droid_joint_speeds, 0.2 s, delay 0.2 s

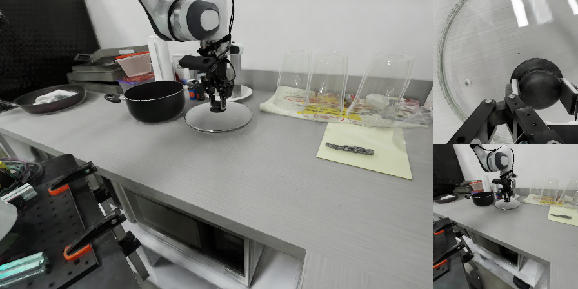R joints 3 39 5 -104 -6 143 7, 642 94 83, 0 2 -100, -8 100 2, 46. Camera 191 -451 376, 52 66 -54, 75 -65 -7

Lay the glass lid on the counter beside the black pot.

[0.00, 0.06, -0.01, 0.02, 0.00, 0.04, 0.00, 0.93]
